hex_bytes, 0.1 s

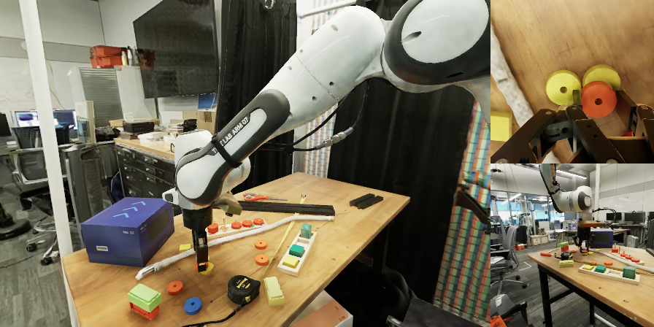R -129 408 549, 0 100 0, 28 0 -96, 35. Camera 432, -1 25 97, 100 3 0

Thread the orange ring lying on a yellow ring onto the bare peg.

80F7F079F800800800FF4
